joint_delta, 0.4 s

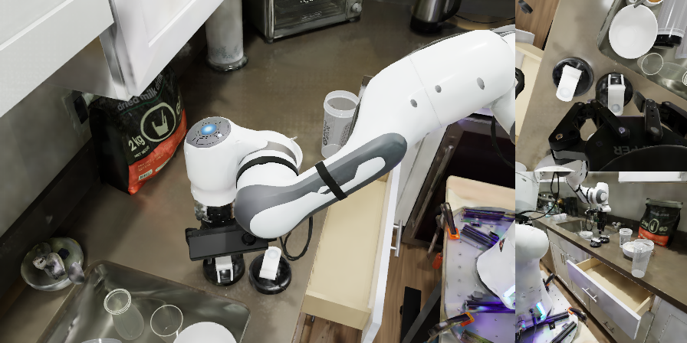R joints 31 29 -9 -94 5 122 82, 624 266 83, -1 0 -100, 88 48 -1, 62. Camera 402 688 836, 23 -65 -72, -94 -33 0

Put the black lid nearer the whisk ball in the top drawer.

R500529506479503558483499
